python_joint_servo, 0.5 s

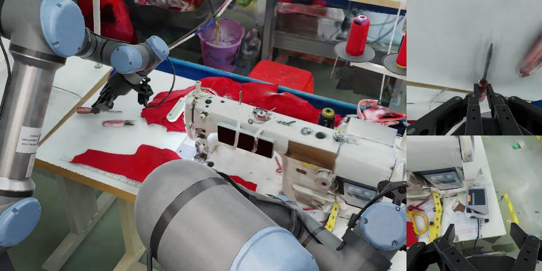R joints -95 -105 -122 -7 101 -16, 604 -437 156, 60 14 -79, 24 -97 0, 87. L joints -71 -127 -94 -73 127 51, 511 512 23, -52 46 -72, -67 -75 0, 15. Camera -138 -634 1032, 53 53 -66, 71 -70 0
right.servo_j([-1.653, -1.830, -2.128, -0.115, 1.767, -0.272])
right.gripper.move(0.087)
left.servo_j([-1.240, -2.224, -1.648, -1.274, 2.222, 0.899])
left.gripper.move(0.015)

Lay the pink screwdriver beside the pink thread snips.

right.gripper.move(0.088)
left.servo_j([-1.239, -2.226, -1.648, -1.276, 2.224, 0.898])
left.gripper.move(0.038)
